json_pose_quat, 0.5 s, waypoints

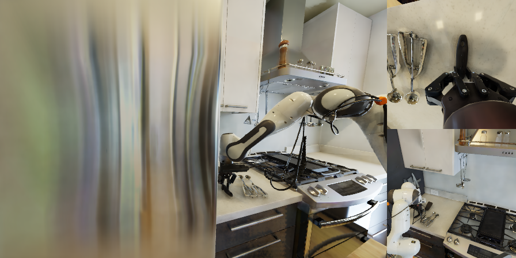R 553 266 12, 1 0 -100, 22 98 0, 31. Camera -61 706 444, 94 -34 -9, -33 -94 2
{"arm": {"position": [0.553, 0.266, 0.012], "rotation": [0.003, 0.110, 0.994, -0.001], "gripper": 0.031}}

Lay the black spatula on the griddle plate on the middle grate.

{"arm": {"position": [0.554, 0.243, 0.077], "rotation": [0.003, 0.111, 0.994, 0.000], "gripper": 0.000}}
